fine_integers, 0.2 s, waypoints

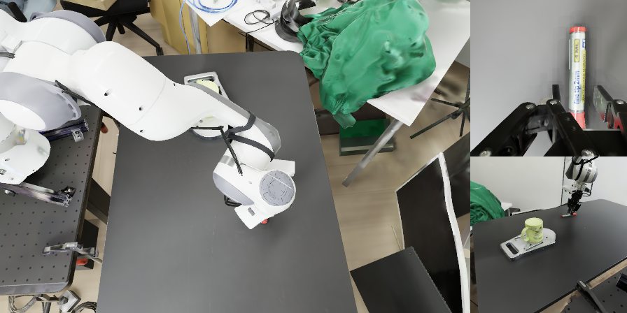R 691 -155 30, 4 25 -97, 99 -16 0, 40. Camera 582 -455 927, 3 46 -89, 100 -6 0
69059,-15482,2965,-22588,-19126,-2889,3964

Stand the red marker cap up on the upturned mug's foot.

69317,-15136,1877,-22577,-19120,-2942,4002
